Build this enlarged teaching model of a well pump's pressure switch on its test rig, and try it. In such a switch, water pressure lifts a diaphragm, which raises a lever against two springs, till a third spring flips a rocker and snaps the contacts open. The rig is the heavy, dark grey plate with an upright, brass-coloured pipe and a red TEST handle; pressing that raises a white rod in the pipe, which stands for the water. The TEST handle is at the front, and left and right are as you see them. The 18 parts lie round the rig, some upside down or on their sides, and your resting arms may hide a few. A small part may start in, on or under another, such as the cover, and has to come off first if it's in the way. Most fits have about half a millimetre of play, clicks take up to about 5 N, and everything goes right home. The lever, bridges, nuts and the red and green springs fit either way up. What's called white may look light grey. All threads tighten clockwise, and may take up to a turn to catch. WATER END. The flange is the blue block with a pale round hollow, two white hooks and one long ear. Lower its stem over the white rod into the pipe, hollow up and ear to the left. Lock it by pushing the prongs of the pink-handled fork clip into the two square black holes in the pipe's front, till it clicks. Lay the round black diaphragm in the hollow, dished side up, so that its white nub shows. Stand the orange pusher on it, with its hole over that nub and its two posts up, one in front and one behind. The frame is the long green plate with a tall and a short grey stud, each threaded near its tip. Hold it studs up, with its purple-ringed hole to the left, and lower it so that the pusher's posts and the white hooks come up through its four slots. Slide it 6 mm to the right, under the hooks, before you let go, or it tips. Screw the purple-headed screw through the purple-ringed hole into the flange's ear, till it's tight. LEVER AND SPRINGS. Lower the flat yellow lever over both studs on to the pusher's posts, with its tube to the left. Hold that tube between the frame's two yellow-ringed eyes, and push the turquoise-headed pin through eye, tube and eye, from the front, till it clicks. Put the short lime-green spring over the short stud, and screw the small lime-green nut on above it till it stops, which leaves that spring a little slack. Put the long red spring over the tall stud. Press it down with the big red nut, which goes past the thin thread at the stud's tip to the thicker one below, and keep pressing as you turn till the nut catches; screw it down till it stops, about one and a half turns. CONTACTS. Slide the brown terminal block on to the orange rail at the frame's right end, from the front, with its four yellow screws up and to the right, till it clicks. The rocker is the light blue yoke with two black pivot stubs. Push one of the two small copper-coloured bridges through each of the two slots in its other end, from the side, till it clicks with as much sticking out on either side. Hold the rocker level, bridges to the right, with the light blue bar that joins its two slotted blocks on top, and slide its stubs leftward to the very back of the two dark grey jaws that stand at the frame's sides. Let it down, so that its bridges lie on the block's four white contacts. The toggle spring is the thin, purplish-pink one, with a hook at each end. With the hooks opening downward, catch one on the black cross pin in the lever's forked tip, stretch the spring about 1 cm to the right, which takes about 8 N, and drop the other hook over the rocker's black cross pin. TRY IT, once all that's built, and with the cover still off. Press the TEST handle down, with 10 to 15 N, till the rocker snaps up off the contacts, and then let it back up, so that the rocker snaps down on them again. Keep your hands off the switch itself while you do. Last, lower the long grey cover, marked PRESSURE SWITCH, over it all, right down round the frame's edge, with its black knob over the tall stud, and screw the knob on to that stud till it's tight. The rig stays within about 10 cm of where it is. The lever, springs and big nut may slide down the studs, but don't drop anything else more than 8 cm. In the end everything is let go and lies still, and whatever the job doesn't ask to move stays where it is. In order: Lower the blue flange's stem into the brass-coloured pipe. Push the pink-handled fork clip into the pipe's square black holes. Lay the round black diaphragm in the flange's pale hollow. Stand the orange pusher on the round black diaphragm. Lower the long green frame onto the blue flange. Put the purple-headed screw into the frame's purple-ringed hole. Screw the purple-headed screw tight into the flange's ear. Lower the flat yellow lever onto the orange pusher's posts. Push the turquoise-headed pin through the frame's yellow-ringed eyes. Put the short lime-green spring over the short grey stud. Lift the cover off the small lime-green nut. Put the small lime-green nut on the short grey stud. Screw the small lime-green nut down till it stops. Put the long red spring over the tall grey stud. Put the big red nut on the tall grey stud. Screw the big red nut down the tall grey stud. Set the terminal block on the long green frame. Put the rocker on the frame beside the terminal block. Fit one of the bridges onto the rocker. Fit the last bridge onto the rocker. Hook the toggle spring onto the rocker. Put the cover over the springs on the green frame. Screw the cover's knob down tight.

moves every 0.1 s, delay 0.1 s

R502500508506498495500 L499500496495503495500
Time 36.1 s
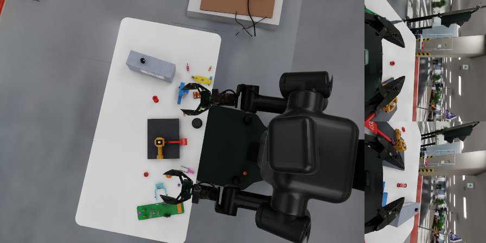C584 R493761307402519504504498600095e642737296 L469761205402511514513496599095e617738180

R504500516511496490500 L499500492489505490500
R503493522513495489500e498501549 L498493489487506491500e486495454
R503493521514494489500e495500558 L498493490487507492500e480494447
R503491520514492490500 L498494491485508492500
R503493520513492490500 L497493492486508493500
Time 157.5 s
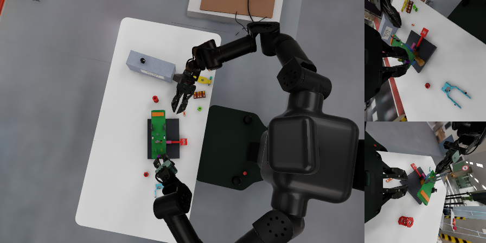C584 R493781293464548420421530554015e594718361 L472771236470588537423501436014e527704146

L500502500500519500490
L501500500499519500490
L501499500499519500490
L501499500499519500490
L500500500500519500490
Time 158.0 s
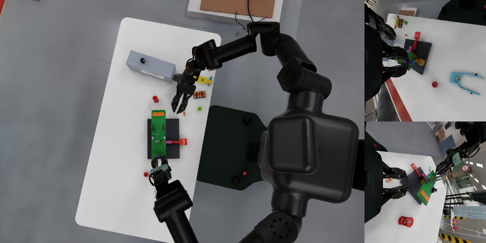C584 R493781293464548420421530554015e594718361 L472771236483588545407501463014e526698145

L500502500500519500490
L500504499500519500490
L500504500500519500490
L500504500499519500490
L500503500499519499490
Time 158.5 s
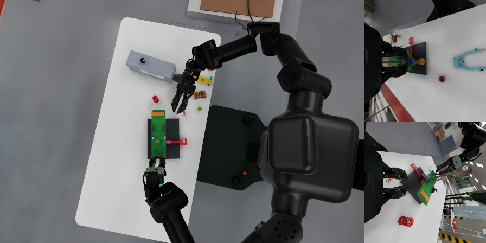C584 R493781293464548420421530554015e594718361 L471771236501588548400500502014e524692145

L500502500499519499490
L500502500500519500490
L499502500500519500490
L499502500500519500490
L499502501500518500490
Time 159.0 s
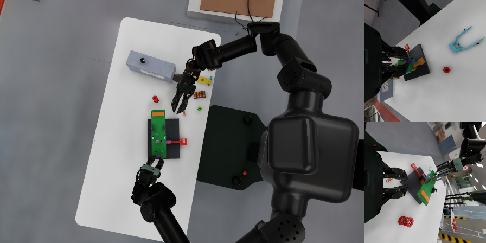C584 R493781293464548420421530554015e594718361 L472771236519588544408500538014e520692150

L499502501499518500490
L498502501499519500490
L498502501500519499490
L498502501500510499490
L499502501e496494505
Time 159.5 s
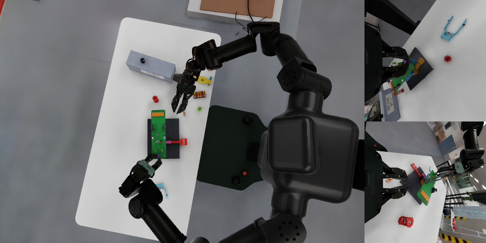C584 R493781293464548420421530554015e594718361 L471771236533588535425501567014e515693160

L500501501e498494500
hold
L500500500
hold
hold
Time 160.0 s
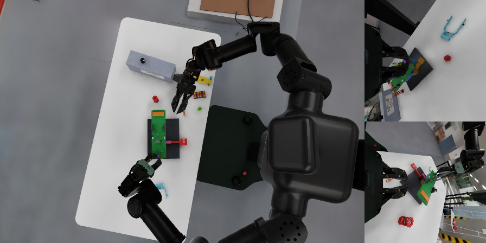C584 R493781293464548420421530554015e594718361 L471771236533588535426501567014e514691161

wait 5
L500500500500500500514
L500500500500500500508
L500500500500500500506
hold
hold
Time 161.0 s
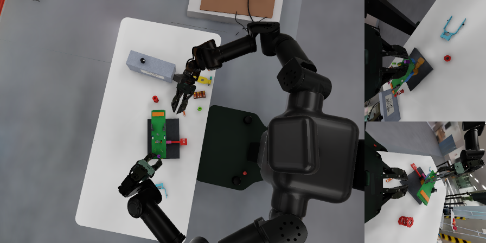C584 R493781293464548420421530554015e594718361 L471771236533588535426501567021e514691160

hold
L500499501502492500500
L500499501503483500500
L502500499502482500500
L504499500501483499500
L504499501500482499500
L503499501500482500500
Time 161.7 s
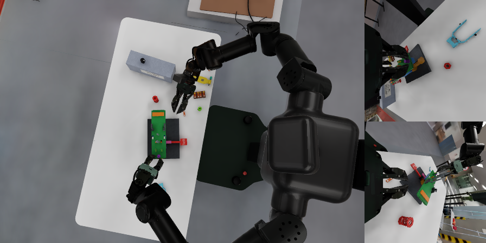C584 R493781293464548420421530554015e594718361 L471771236520587545409500542021e519690151

L503499501501483500500
L503499501501483500500
L503499501500483500500
L503499501500483500500
L502499501500482500500
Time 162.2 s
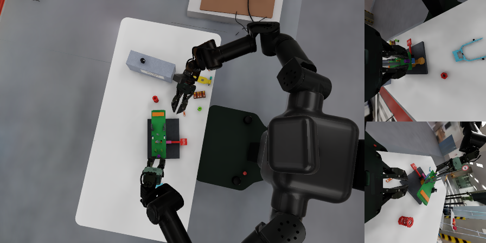C584 R493781293464548420421530554015e594718361 L471771236503587549400499509021e523690145

L503499501501482499500
L503498502501483499500
L501499500500482500500
L501498501500482500500
L502499502501483500500
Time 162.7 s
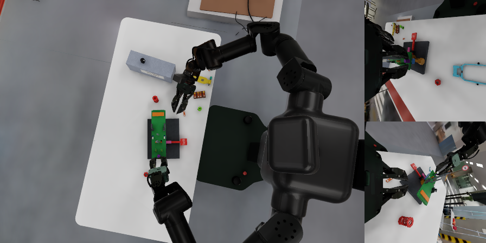C584 R493781293464548420421530554015e594718361 L471771236486587547404499474021e525692143

L502499503501483500500
L502500502501482499500
L501499502501482500500
L501500501500482500500
L501501501500490499500
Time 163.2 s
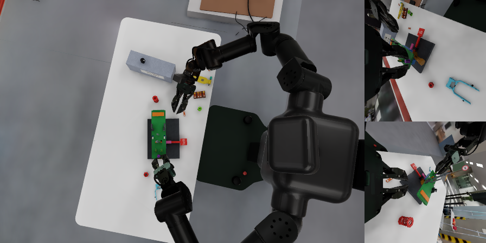C584 R493781293464548420421530554015e594718361 L471771236470587540418498443021e527698144

hold
hold
hold
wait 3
L500499501
L500498502501499500500
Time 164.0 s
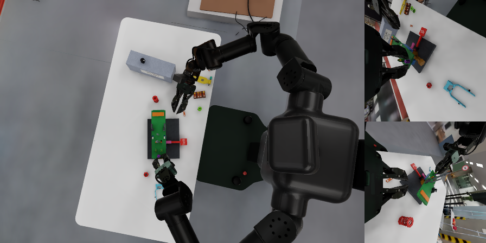C584 R493781293464548420421530554015e594718361 L471771236469587539421499439021e527699144

L499499502
L500500500
hold
hold
hold
L500500500500500500479
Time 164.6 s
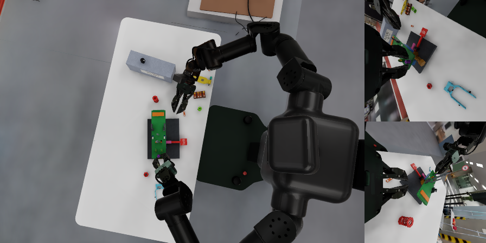C584 R493781293464548420421530554015e594718361 L472771237469587539422500438021e527699144

L500500500500500500479
L500500500500500500487
L500500500500500500487
L500500500500500500487
L500500500500508500490
L500500500500516500490
L501500500500519500490
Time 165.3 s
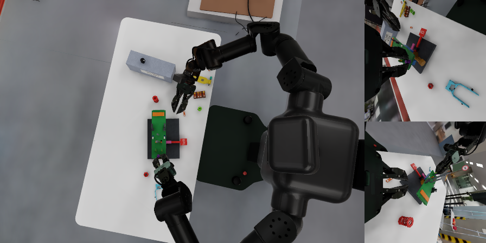C584 R493781293464548420421530554015e594718361 L471771237472586542417500445014e527698144

L501500500499519500490
L501500500499518500490
L500500500500518500490
L500500500500518500490
L500500500500518500490
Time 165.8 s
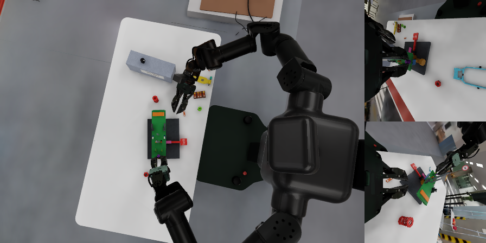C584 R493781293464548420421530554015e594718361 L472771237488586549403500477014e525693143

L499500500500519500490
L499501500500519500490
L499501500499518500490
L499500500499518500490
L499500500500518500490
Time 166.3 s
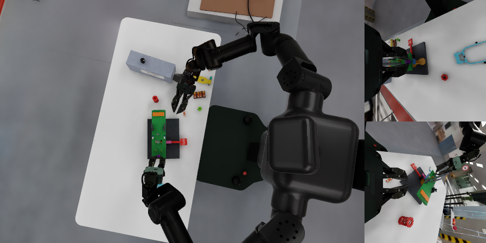C584 R493781293464548420421530554015e594718361 L472771237506587550401499512014e523691145

L499501500500518500490
L499501500500518500490
L498501500500518499490
L498501500499518499490
L498501500499518500490
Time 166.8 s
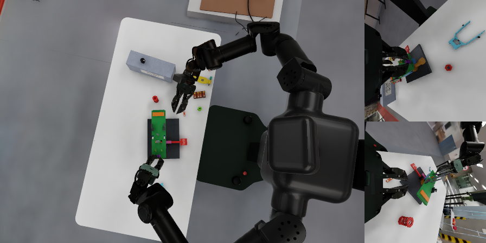C584 R493781293464548420421530554015e594718361 L472771237523586545411500545014e519691151

L498500501500518500490
L498500501500518500490
L498500501500510500490
L498500501
hold
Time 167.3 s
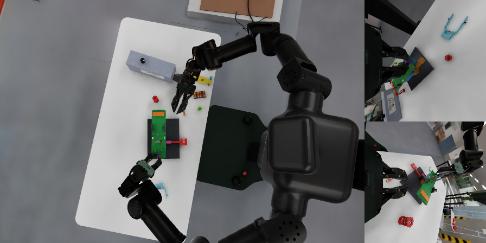C584 R493781293464548420421530554015e594718361 L472771237534586537426500567014e514693160

hold
L499500501500500500514
L499500501500500500508
L500500500500500500506
hold
hold
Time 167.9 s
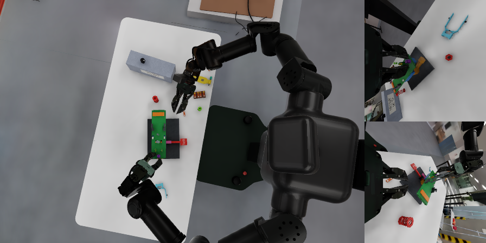C584 R493781293464548420421530554015e594718361 L472771237534586538426500567021e514693160

hold
L500499499500492501500
L500498499500484501500
L503498499500483500500
L503498501500483500500
L504499501500483500500
L504499501500483499500
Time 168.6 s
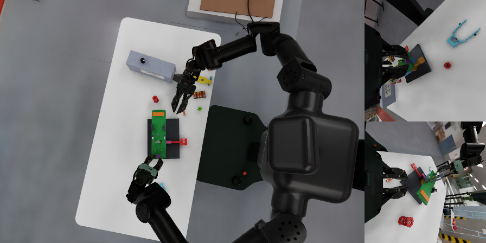C584 R493781293464548420421530554015e594718361 L471771236520587545409499542021e519691151

L504499501501482499500
L503500501501482500500
L504500500500483500500
L504499501500483500500
L503499501500483500500
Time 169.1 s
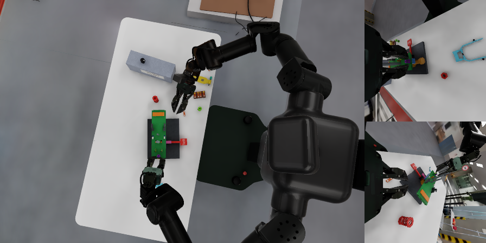C584 R493781293464548420421530554015e594718361 L471771236506587550401500512021e523690145

L503499501500483500500
L502499502501482500500
L502499502501482500500
L503500501500482499500
L503499501500483499500
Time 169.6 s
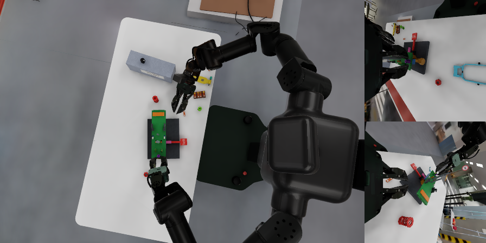C584 R493781293464548420421530554015e594718361 L471771236486587548404499474021e526693143

L502499502501483500500
L501499502501482500500
L502500502500482499500
L501500502500482500500
L501501501501490500500
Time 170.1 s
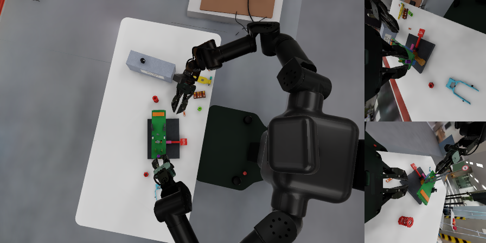C584 R493781293464548420421530554015e594718361 L472770236472587541416499446021e527699144

L502502501
hold
hold
hold
L501499501500500500479
